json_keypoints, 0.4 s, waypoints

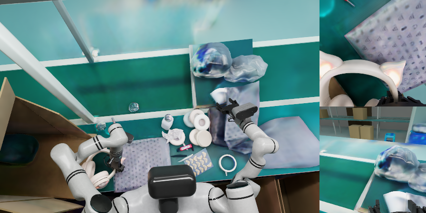R 421 -330 218, 78 21 -59, 25 -97 0, 64. L 162 243 92, -36 21 -91, -52 -85 1, 14. Camera 59 18 1272, 33 -2 -94, -9 -100 -1
{"right": {"points": [327.1, -354.4, 288.4, 410.2, -289.0, 217.9, 431.5, -370.5, 217.7]}, "left": {"points": [205.5, 218.2, 200.9, 153.6, 228.7, 91.9, 171.2, 257.6, 91.6]}}

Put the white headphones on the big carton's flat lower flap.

{"left": {"points": [188.1, 343.5, 190.8, 144.9, 372.5, 82.2, 159.3, 386.5, 82.0]}}
